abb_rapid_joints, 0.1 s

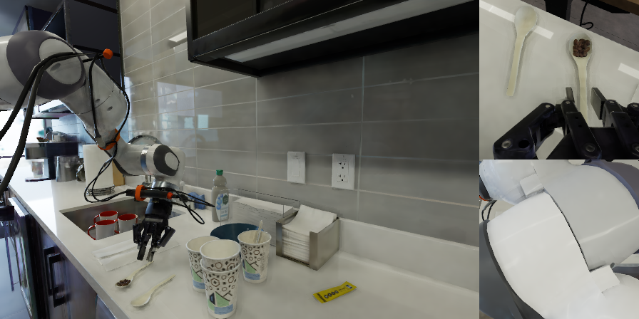R joints 37 30 -12 -100 4 95 -3, 442 219 39, -51 -26 -82, -45 89 0, 24. Camera 127 -442 390, 73 67 -11, 67 -74 -2
MoveAbsJ [36.8,30.1,-11.8,-100.4,4.5,95.3,-2.9], vmax, fine, tool0;
g_MoveTo 23.8;

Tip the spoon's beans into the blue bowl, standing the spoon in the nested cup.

MoveAbsJ [37.2,29.8,-11.7,-102.4,5.0,97.1,-2.4], vmax, fine, tool0;
g_MoveTo 23.5;
